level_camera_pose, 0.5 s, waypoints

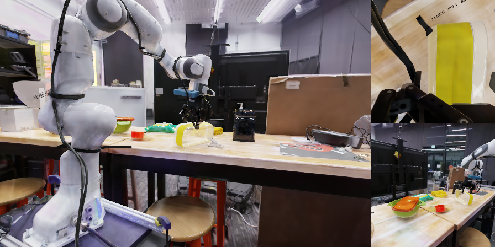R 23 140 947, -19 98 -1, -67 -12 73, 88. Camera 232, 0 13 99, 100 -1 0
R506535487481598499433488573088

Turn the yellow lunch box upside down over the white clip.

R506536488481598498432488573049
